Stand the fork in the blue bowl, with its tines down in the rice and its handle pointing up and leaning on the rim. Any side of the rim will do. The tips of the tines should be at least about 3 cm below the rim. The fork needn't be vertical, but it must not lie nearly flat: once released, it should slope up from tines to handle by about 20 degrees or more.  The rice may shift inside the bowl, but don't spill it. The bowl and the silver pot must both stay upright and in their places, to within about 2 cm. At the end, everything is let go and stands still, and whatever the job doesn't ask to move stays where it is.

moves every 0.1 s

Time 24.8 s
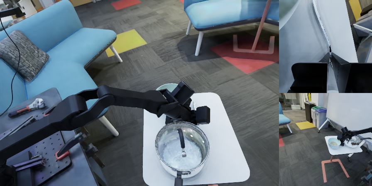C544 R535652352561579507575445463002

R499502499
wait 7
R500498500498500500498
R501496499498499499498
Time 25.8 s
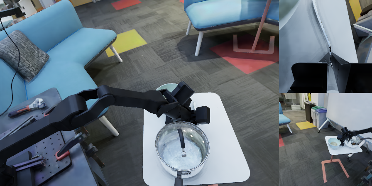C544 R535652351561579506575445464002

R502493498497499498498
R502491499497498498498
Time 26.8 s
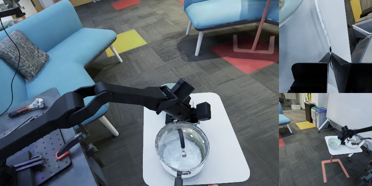C544 R535649350561579503576442472002

R503492502
R503493501
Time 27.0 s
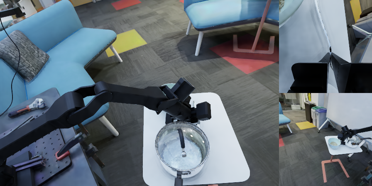C544 R535648350562579503576442472002

R503495501
R502497500
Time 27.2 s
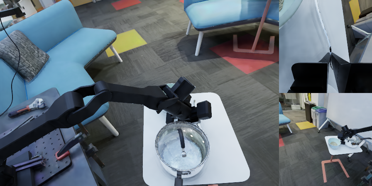C544 R536647350562578504576441471002

hold
hold
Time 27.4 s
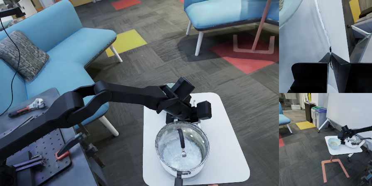C544 R536647350562578504576441471002

hold
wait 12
R500488501502496500498
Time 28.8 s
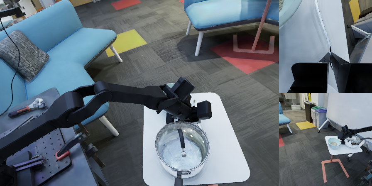C544 R536647350562578504576441472002

R499479500504493500498
R497467507507492500498
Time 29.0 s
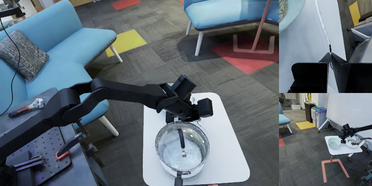C544 R536641350562578510577442474002

R495464514510493500498
R488467528513498502498
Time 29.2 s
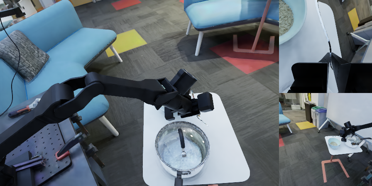C544 R535634354561577518578444472002

R484471538515502504498
R478479544515506506498
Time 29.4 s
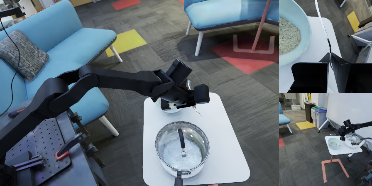C544 R532629362560576524579450464002

R476486545514507507498
R474492543514508508498
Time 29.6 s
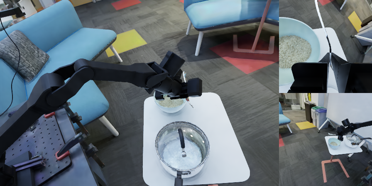C544 R527626372558577528579457456002

R474497541513508509498
R479502531511506508498
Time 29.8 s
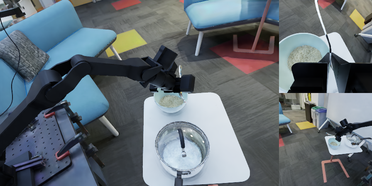C544 R522626379555577531578465448002

R483505524508504506498
R491506511504502504498
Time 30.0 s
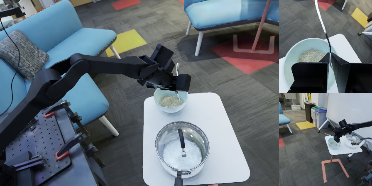C544 R519627383554578533578470444002

R497503504
hold
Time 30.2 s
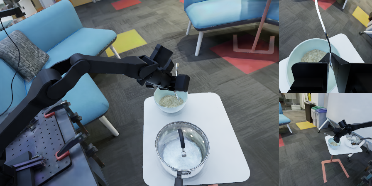C544 R519627384553578534577472444002

hold
hold
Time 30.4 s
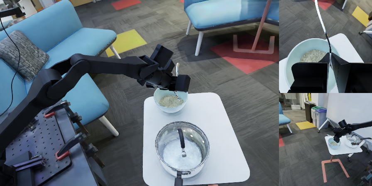C544 R519627383553578533577472443002

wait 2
R495508505503500501498
R489515510505501503498
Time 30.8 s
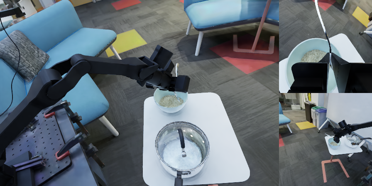C544 R518629384553578535578473443002

R487522511506501504498
R488525509506500505498
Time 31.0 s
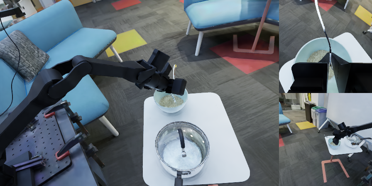C544 R515633387551577538578478441002

R492522504505500503498
R496518500503501502498
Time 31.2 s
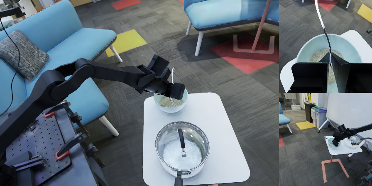C544 R514637387549577540578481440002

R498513499
R498510499
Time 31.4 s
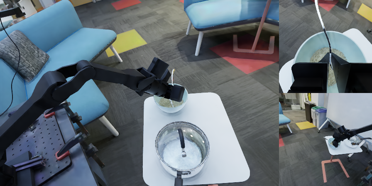C544 R513640387549577540578482440002

R498506500
R500502499
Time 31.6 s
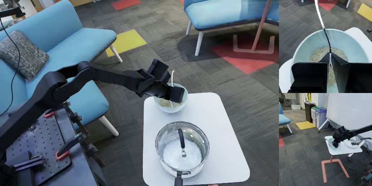C544 R513641387549577540578482440002

hold
hold
R500500500500500500514
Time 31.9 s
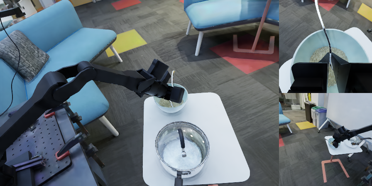C544 R513641387549577540578482440003

R500500500500500500510
R499500500500500500509
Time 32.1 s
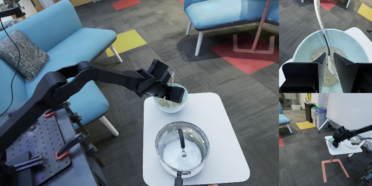C544 R513641387549577540578482440012

R500500500500500500495
hold
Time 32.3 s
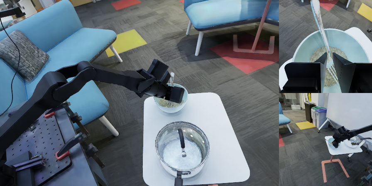C544 R513641387549577540578482440012

hold
hold
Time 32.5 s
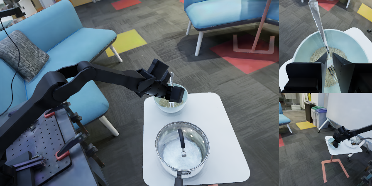C544 R513640387549577540578482440011

hold
hold
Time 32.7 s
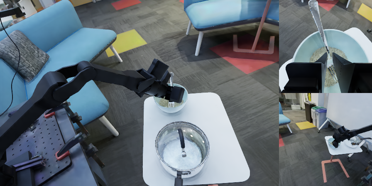C544 R513640387549577540578482440011

hold
R500499500500500500514
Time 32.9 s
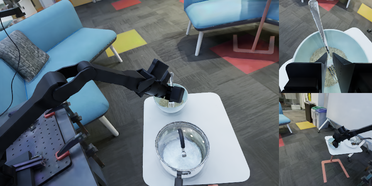C544 R513640387549577540578482440016

R499499500500500500514
R498495498501500500514
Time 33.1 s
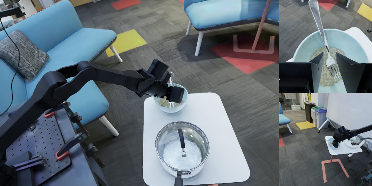C544 R513640387549577540578482440028

R499489496502500500507
R505487493505499501500
